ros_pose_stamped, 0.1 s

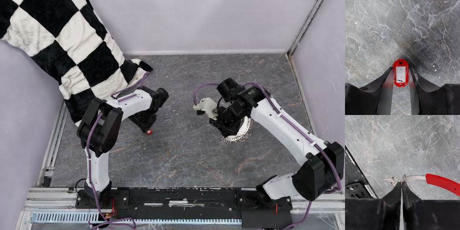R 208 -153 162, 4 33 -94, 94 -33 -8, 2. L 303 165 18, 12 41 -91, 87 -48 -10, 20. Camera -164 9 963, 49 3 -87, 1 -100 -3
right_pose: {position: {x: 0.2081, y: -0.1527, z: 0.1618}, orientation: {x: -0.806, y: -0.567, z: -0.113, w: 0.127}}
right_gripper: {position: 0.0021}
left_pose: {position: {x: 0.3025, y: 0.1652, z: 0.0182}, orientation: {x: -0.846, y: -0.487, z: -0.156, w: 0.150}}
left_gripper: {position: 0.0204}

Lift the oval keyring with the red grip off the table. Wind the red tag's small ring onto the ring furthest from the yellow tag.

right_pose: {position: {x: 0.1980, y: -0.1349, z: 0.2001}, orientation: {x: -0.853, y: -0.461, z: -0.157, w: 0.191}}
right_gripper: {position: 0.0000}
left_pose: {position: {x: 0.3128, y: 0.1538, z: 0.0176}, orientation: {x: -0.837, y: -0.506, z: -0.172, w: 0.114}}
left_gripper: {position: 0.0133}
